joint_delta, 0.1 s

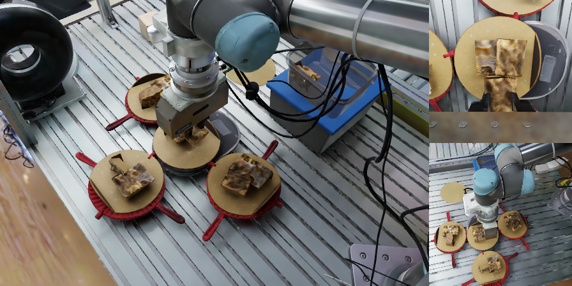R joints -1 -82 99 -107 -91 0, 531 107 100, 0 0 -100, 0 -100 0, 24. Camera 141 399 729, 44 -39 -81, -65 -76 2

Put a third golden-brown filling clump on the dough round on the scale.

R500502509489500500476
